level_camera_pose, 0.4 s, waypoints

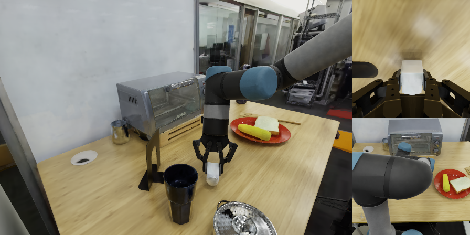R 107 358 417, -6 94 -34, 98 -1 -18, 32. Camera 401, -1 41 91, 100 2 0
R527589354494594466598499482032

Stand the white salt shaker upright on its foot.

R537591359494594467598500482015
